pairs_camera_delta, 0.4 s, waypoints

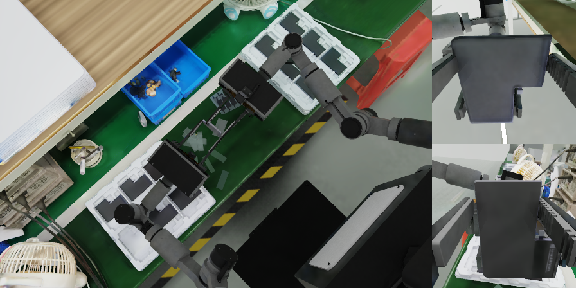R 4 -45 957, -66 75 -6, -75 -66 10, 47. L -19 -33 1009, 64 -76 -7, -76 -65 9, 65. Camera 1187, 0 -25 -97

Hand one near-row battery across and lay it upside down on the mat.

R: position x=+0 y=-1 z=+0 rotation rx=+0.0 ry=+0.2 rz=+0.1 grip=-16 | L: position x=+1 y=+0 z=+0 rotation rx=+0.1 ry=-0.1 rz=+0.1 grip=-6
